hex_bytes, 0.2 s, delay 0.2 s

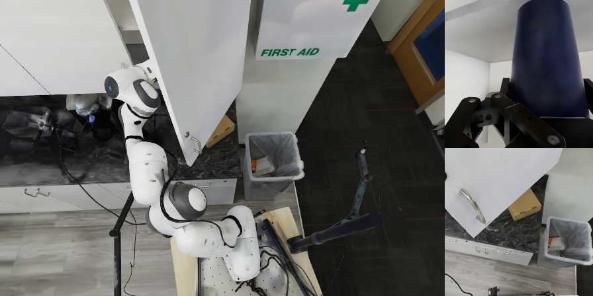R -234 764 777, 37 51 78, -90 -1 43, 78. Camera 1356, 0 90 44, 100 0 0

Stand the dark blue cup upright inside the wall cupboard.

7C682D89F7F18087F592F
